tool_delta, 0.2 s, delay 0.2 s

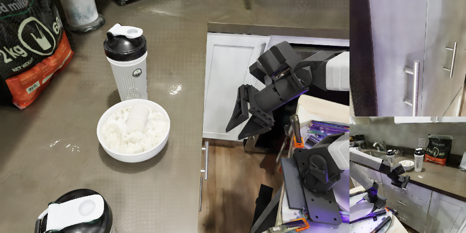R 159 501 386, -59 80 9, 80 60 -8, 43. Camera 493, 0 75 66, 100 0 0

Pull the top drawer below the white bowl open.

R500500573500502501498
